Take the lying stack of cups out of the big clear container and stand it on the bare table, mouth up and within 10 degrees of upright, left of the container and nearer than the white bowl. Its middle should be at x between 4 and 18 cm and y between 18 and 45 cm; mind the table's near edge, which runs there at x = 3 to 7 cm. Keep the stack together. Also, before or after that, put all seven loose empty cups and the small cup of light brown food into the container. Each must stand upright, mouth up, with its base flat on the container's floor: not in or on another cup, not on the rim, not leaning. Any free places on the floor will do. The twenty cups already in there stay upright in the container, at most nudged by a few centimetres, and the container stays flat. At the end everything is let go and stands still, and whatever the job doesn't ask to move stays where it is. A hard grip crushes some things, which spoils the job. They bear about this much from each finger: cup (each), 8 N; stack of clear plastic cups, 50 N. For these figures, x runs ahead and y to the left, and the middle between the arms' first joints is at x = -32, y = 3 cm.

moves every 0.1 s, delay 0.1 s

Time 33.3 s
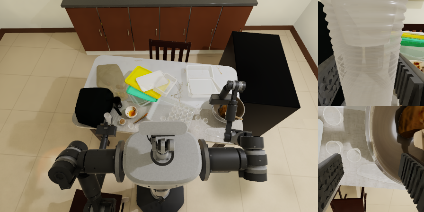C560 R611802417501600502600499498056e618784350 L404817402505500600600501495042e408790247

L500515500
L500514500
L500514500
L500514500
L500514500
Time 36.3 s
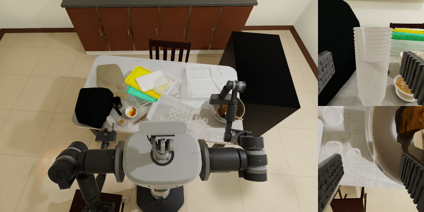C560 R611802417501600502600499498056e618784350 L403822392505497600600500495066e407787241

L500487497502500500500
L500486498
L500486498502500500500
L500485498503500500500
L500492498
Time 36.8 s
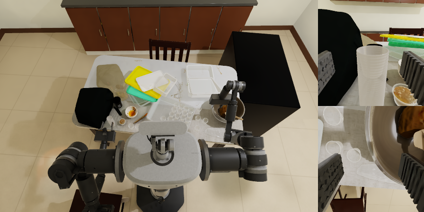C560 R611802417501600502600499498056e618784350 L403815391505494600600501495066e407785239

L500491498501500500500
L500488498502500500500
L500486498503500499500
L500486498
L500486498502500500500
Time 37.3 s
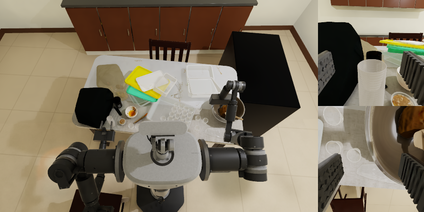C560 R611802417501600502600499498056e618784350 L403809391505491599600500495066e407785237

L500491499
L500491499501500500490
L500488499502500500490
L500486499
L500486499502500500500
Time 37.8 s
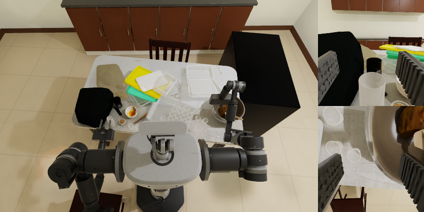C560 R611802417501600502600499498056e618784350 L404802390506488599600501494057e409784236

L498490499
L499495499
hold
hold
hold
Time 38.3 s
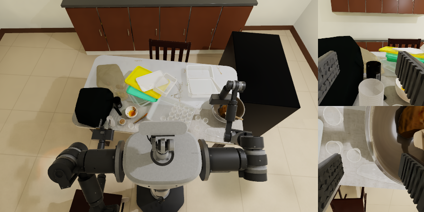C560 R611802417501600502600499498056e618784350 L403800389505487599600501495056e416783236

hold
R500501500501498500500e501500499
R499502502501492499500e505500498
R497503504501485499500e510499499
R495504506502478500500e515498498
R495506506503473499500e519497496
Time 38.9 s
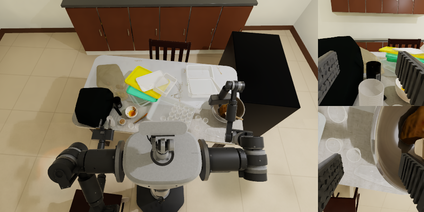C560 R609804418499600504598500519056e622784349 L403800389505487599600501495056e416783236

R494508504503469499500e522496495
R492510502502466499500e525495495
R492512500501463499500e527493495
R491514496501461500500e529492494
R491514493501462501500e530492493
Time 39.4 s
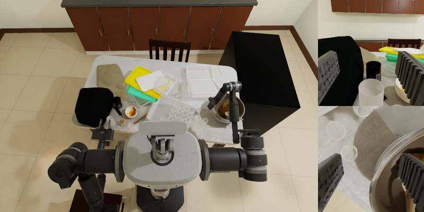C560 R603809420495600507564498577056e634781347 L403800389505487599600501495056e416783236

R492516489500463502500e529491493
R493517486500464502500e528490492
R494516483499466503500e528489492
R495515482499470503500e525489493
R498513483499474503500e523490493
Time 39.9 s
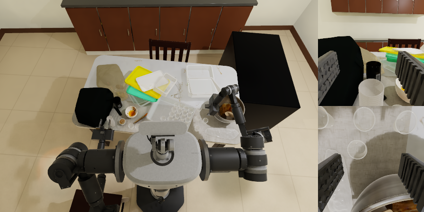C560 R597817413486599500502500600056e648776344 L403800389505487599600501495056e416783236

R499512483499477504500e520490493
R499509486499482504500e517492494
R500507489499488502500e512494496
R501504493500493501500e507497497
R501501497e503499498
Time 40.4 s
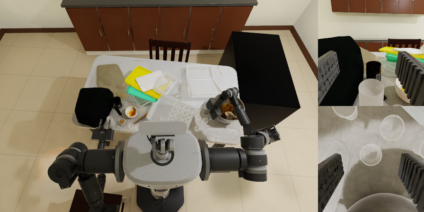C560 R596821407481598493472501596056e655772342 L403800389505487599600501495056e416783236

hold
hold
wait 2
R500506500
R500512500
R499515499
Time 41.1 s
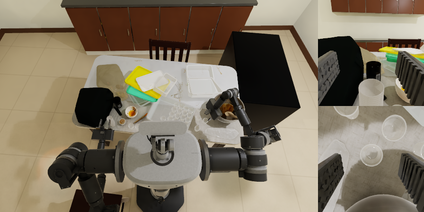C560 R596824407481598494472501596056e656773341 L403800389505487599600501495056e416783236

R499515499
R499514499
R499513499
R500514499
R500514499
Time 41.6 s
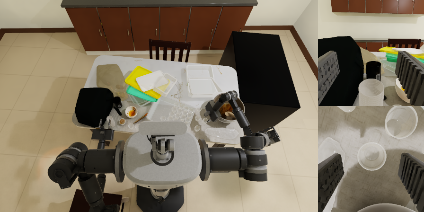C560 R597831407481598494472501596056e655774339 L403800389505487599600501495056e416783236

R499514499
R499514500
R499514500
R499514499
R499513499
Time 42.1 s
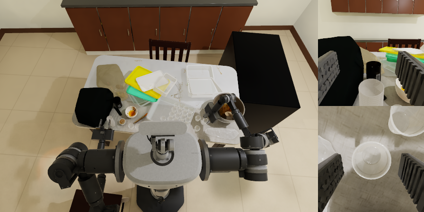C560 R597838407481598494472501596056e654776337 L403800389505487599600501495056e416783236

R499513499
R500509499500500500489
R500505499500500500489
R500502500500500500488
R499501500500500500491
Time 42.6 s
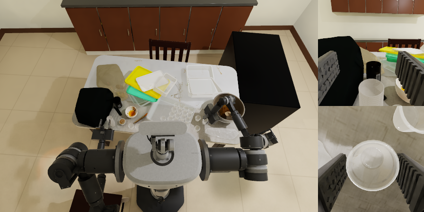C560 R597842407481598494472501596042e653777336 L403800389505487599600501495056e416783236

hold
hold
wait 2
R500494500
R500488499
R500486501
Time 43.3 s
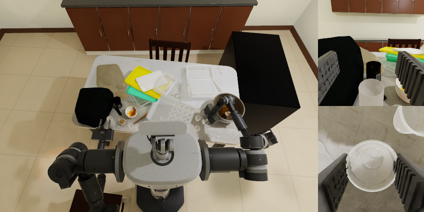C560 R596841407481598494472501596040e653777336 L403800389505487599600501495056e416783236

R501486501
R501485501
R501486501
R500487501
R500486501
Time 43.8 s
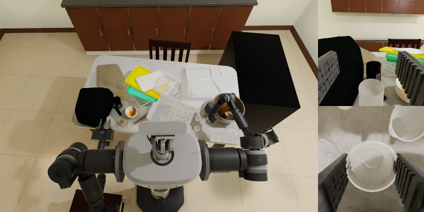C560 R596834406481598493471501596040e654775338 L403800389505487599600501495056e416783236

R501486502
R501486501
R500485501
R500486501e506492506
R500487501e506491506
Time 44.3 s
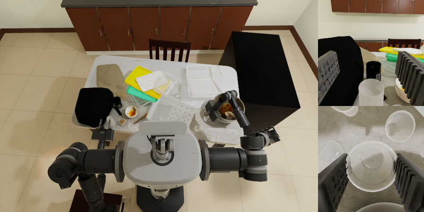C560 R595826407480598494472501596040e655773340 L403800389505487599600501495056e416783236

R502486502
R501485501
R500485501
R500485501
R501487502
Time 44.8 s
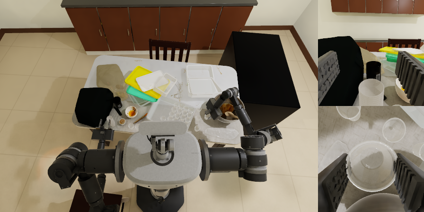C560 R596819406481598493471501596040e657770342 L403800389505487599600501495056e416783236

R501493501
R500498501
hold
hold
R498500503500502500500e497501502
R491503510500506500500e490504505
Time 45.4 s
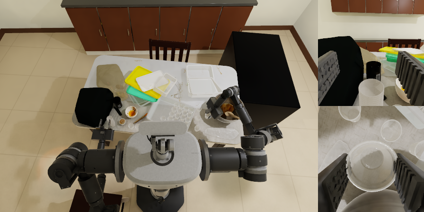C560 R596817407481598494472501596040e656770344 L403800389505487599600501495056e416783236

R482506520500512501500e480508510
R471508528500517501500e469512514
R462510533500520501500e459513518
R452510536500523502500e450513521
R444509538500525502500e442511523
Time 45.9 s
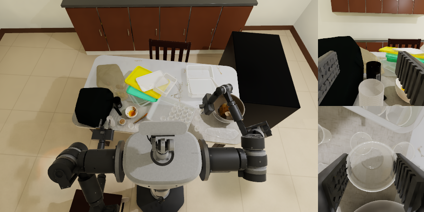C560 R584821420480598500503501600040e642774350 L403800389505487599600501495056e416783236

R436507537499526502500e435507524
R432504534498526502500e432502523
R427501529498525501500e429497521
R425497524499523501500e429493518
R422493518500521501500e431489514
